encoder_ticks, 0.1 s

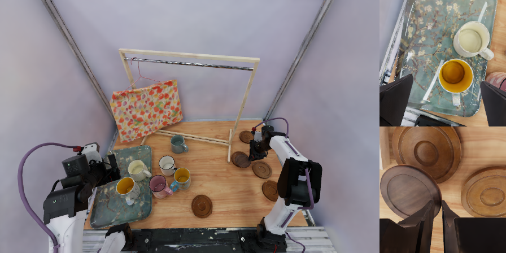R joints -11 108 81 -49 -14 -6, 372 -340 85, 28 19 -94, -3 -98 -20, 11. L joints 14 50 69 -60 -2 -1, 213 364 281, 72 21 -66, 27 -96 0, 90. Camera -55 1 873, 66 1 -75, -1 -100 -3
1922,3272,2974,1488,1892,1980,11,2206,2617,2835,1361,2025,2038,90

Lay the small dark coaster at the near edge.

1921,3164,2903,1492,1843,1932,0,2206,2617,2835,1361,2025,2038,90
